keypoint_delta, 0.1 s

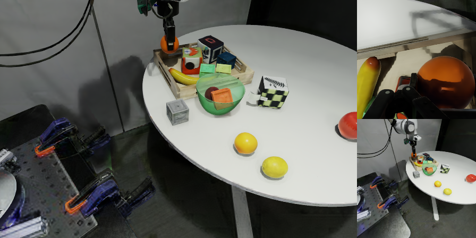R -34 411 805, 0 100 0, -16 0 99, 72. Camera 511, 0 71 70, 100 -1 0

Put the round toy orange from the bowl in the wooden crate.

R500516501493500539507500460
